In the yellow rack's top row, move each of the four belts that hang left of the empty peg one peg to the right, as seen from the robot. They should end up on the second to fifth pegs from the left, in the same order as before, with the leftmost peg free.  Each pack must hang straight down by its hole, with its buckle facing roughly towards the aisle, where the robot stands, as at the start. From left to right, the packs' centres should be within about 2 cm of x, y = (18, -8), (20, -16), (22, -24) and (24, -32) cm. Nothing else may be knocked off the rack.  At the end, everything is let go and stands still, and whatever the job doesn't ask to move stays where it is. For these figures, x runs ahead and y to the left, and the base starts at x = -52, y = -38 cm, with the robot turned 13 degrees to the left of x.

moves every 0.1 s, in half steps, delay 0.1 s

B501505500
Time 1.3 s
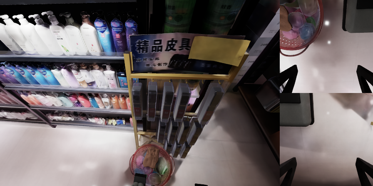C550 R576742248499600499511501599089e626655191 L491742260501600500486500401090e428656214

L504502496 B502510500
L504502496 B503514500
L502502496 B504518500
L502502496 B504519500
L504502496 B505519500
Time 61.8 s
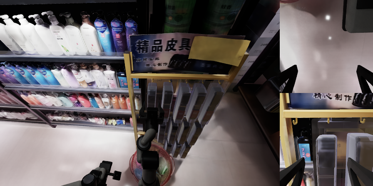C550 R509627339506490599600501494063e505700251 L438742277501600500486500401090e375656231

R502502482
R500502484
R503500488
R501500488
R501502488e491508495
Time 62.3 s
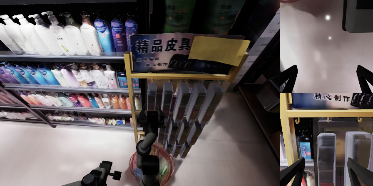C550 R509627335506490599600501494063e506701251 L438742277501600500486500401090e375656231

R501502488e491508495
R499502490
R499498494
hold
hold
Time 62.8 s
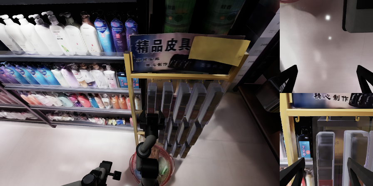C550 R509628333506491599600500494063e505702250 L438742277501600500486500401090e375656231

hold
hold
hold
hold
hold
hold
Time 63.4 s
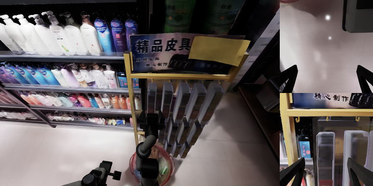C550 R509628333506491599600501494063e505702250 L438742277501600500486500401090e375656231

hold
hold
hold
hold
hold
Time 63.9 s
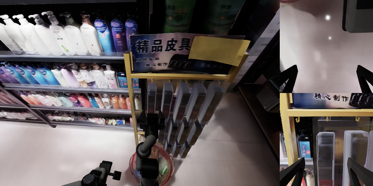C550 R509628333506491599600501494063e505702250 L438742277501600500486500401090e375656231

done
